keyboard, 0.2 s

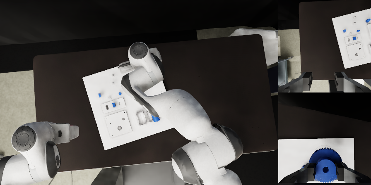R 9 1210 252, 3 100 0, 95 -3 30, 32. L -323 994 -54, -2 100 1, 100 2 7, 37. Camera 1285, 0 99 10, 100 0 0

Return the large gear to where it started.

R> a1 f14 x10
